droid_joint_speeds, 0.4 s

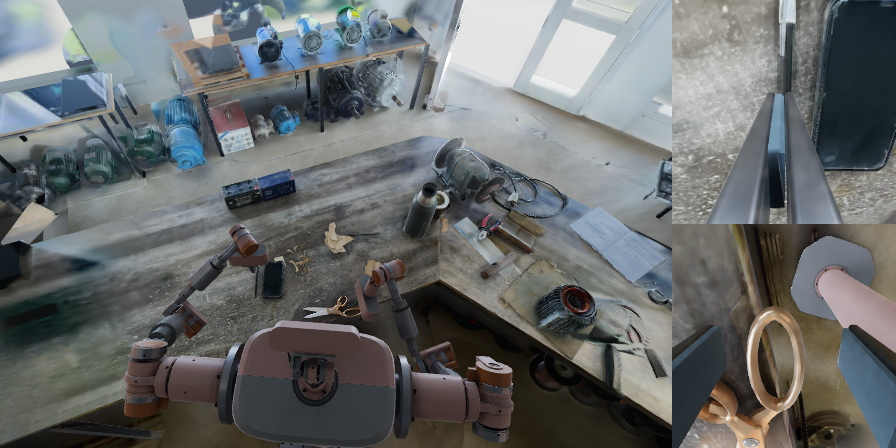R joints 122 -95 -113 -88 18 118 105, 352 -116 31, -4 13 -99, -96 -28 0, 56. L joints -118 -77 131 -104 -30 115 -54, 469 307 78, 1 0 -100, 11 -99 0, 0. Camera -128 -39 1388, 53 3 -84, 7 -100 1

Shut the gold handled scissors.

[0.00, 0.06, -0.07, 0.05, 0.09, -0.10, 0.06, 0.28, 0.00, 0.00, 0.00, 0.00, 0.00, 0.00, 0.00, 1.00]
